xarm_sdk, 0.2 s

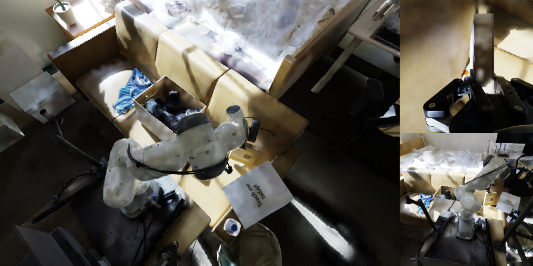R 590 -223 -73, 9 -38 -92, -93 -37 6, 29. Camera 47 -350 1056, 33 31 -89, 68 -73 0
arm.set_servo_cartesian([590.0, -222.7, -73.5, 176.2, -22.6, -66.9])
arm.set_gripper_position(282)

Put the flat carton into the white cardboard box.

arm.set_servo_cartesian([589.3, -222.8, -74.4, 176.2, -22.5, -66.8])
arm.set_gripper_position(4)
